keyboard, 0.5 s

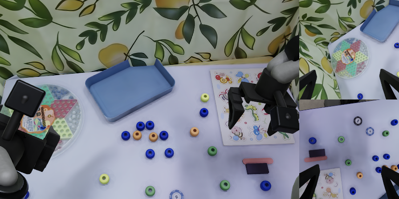R 223 571 287, -20 90 -40, -98 -18 9, 89. L -225 459 243, -8 59 80, 87 43 -23, 89. Camera 827, 0 85 53, 100 0 0

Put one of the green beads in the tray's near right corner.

R> a20 f11 w28 i3 e6 l5 x49
